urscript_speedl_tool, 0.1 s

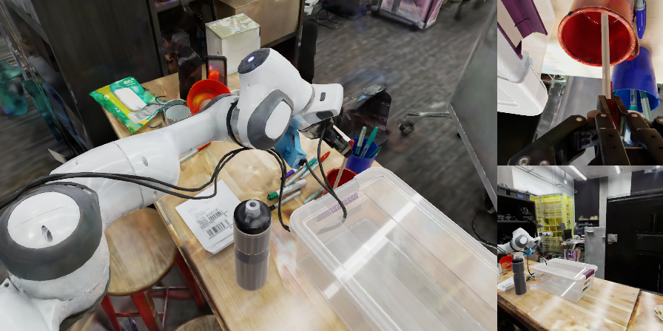R 227 616 621, 64 76 8, -35 20 92, 10. Camera 772, 0 73 68, 100 0 0

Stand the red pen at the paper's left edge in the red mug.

speedl(in_tool([0.016, 0.007, 0.023, 0.00, 0.00, 0.00]), a=5)
rq_move(254)
